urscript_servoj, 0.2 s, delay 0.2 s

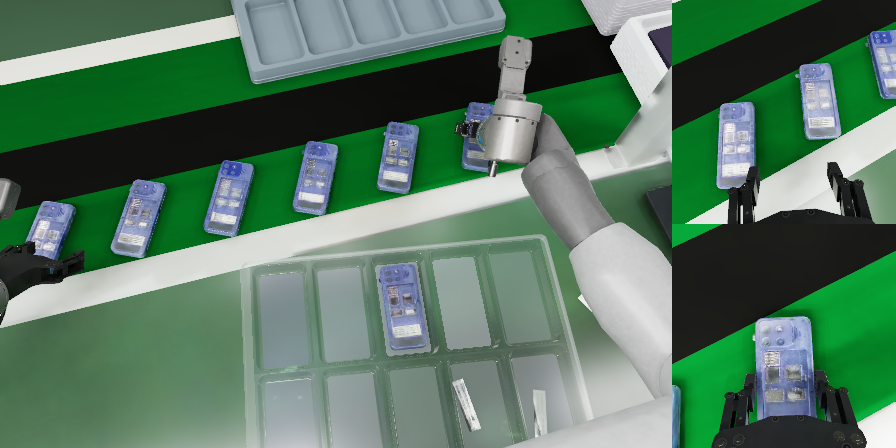R joints 34 10 -18 -55 58 42 -48, 614 -281 25, 50 -22 -83, -41 -91 0, 55. L joints -25 63 33 -82 -50 38 -23, 524 396 116, 60 -27 -76, -41 -91 0, 65. Camera 132 96 886, 40 -10 -91, -25 -97 0
servoj([0.6017, 0.1818, -0.3139, -0.9617, 1.0132, 0.7386, -0.8434]) # right
rq_move(62) # right
servoj([-0.4338, 1.1055, 0.5793, -1.4292, -0.8716, 0.6627, -0.3995]) # left
rq_move(27) # left

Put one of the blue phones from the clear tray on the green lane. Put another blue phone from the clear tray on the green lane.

servoj([0.6017, 0.1815, -0.3154, -0.9516, 1.0121, 0.7303, -0.8315]) # right
rq_move(26) # right
rq_move(24) # left
